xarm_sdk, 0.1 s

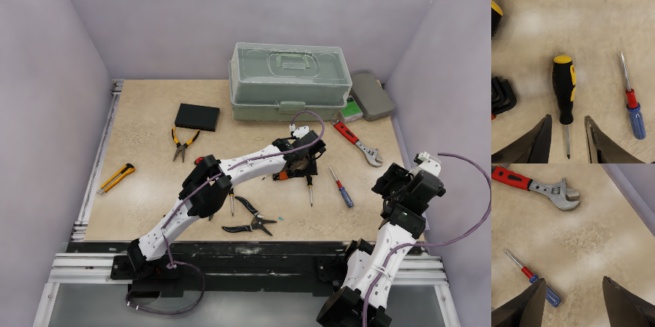R 212 -419 167, 78 -32 -54, -47 -87 -17, 55. L 307 -204 54, 39 -38 -84, -5 -92 39, 34. Camera -159 14 975, 48 -1 -88, 0 -100 1
right.set_servo_cartesian([211.7, -418.8, 167.4, -162.5, -55.5, -43.0])
right.set_gripper_position(508)
left.set_servo_cartesian([307.2, -203.7, 54.1, 154.8, -22.3, 7.1])
left.set_gripper_position(314)

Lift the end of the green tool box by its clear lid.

right.set_servo_cartesian([223.6, -394.3, 165.6, -156.0, -55.5, -49.3])
right.set_gripper_position(509)
left.set_servo_cartesian([317.1, -185.5, 114.4, 151.1, -23.6, 8.9])
left.set_gripper_position(315)
